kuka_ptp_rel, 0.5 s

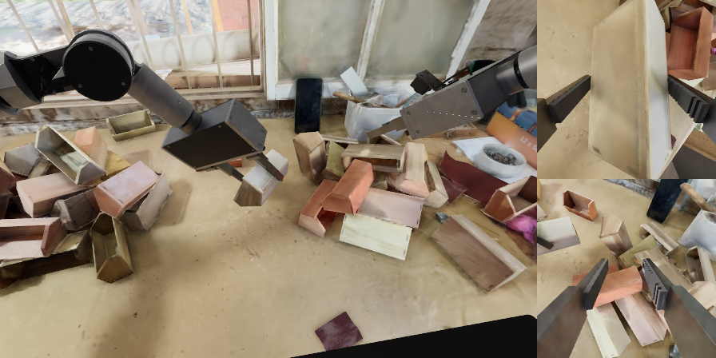R joints 41 39 -4 -111 99 70 37, 498 -260 205, 61 33 -72, 48 -88 0, 36. L joints -22 86 1 -78 -117 59 -49, 513 -47 104, 8 -59 -80, -44 -74 50, 73. Torso joints 648. Base. Head -9 43. Camera 143 -7 446, 73 -10 -68, -15 -99 -1

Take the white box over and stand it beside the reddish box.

R: GRIP(34.1)
L: PTP_REL {A1 2.18, A2 -7.22, A3 -10.37, A4 7.28, A5 -13.85, A6 6.05, A7 -27.27}
L: GRIP(32.9)
